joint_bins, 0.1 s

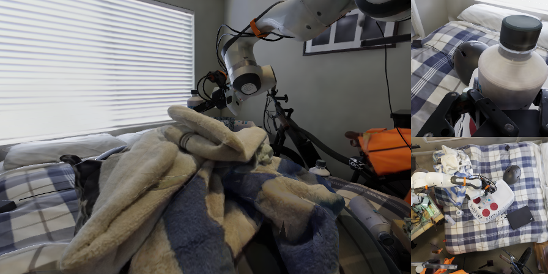R joints -22 40 -10 -83 107 154 65, 771 -413 357, 89 -9 -44, -8 -100 4, 65. Camera 439 432 479, 30 -92 -24, -95 -31 1

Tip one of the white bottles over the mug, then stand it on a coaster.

127 129 128 128 128 128 128 254
